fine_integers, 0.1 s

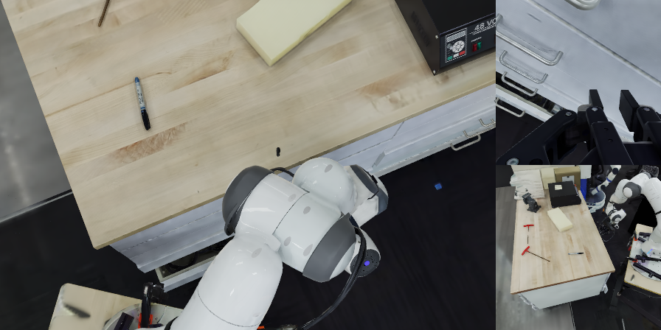R 468 -164 -148, 48 37 -80, 84 -45 30, 24. Camera 92 -89 1525, 25 6 -97, 23 -97 0
46826,-16391,-14757,-24473,-16281,-9893,2407

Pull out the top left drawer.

44212,-13160,-10549,-20904,-21662,-10058,2415
